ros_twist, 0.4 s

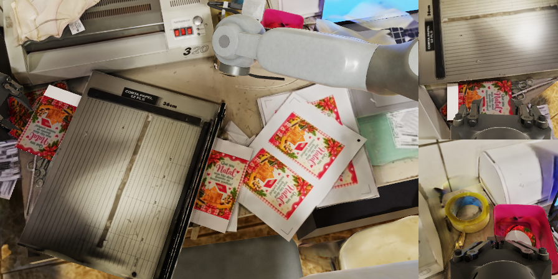R 699 -159 101, 55 -29 -78, -37 -92 7, 2. L 529 394 147, -12 -19 -97, -85 53 0, 51. Camera 114 45 1022, 33 -5 -94, -14 -99 0

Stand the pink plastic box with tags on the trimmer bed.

right_twist: {linear: {x: -0.110, y: 0.072, z: 0.080}, angular: {x: 0.01, y: 0.01, z: 0.45}}
right_gripper: {position: 0.000}
left_twist: {linear: {x: 0.000, y: 0.000, z: 0.000}, angular: {x: 0.00, y: 0.00, z: 0.00}}
left_gripper: {position: 0.050}
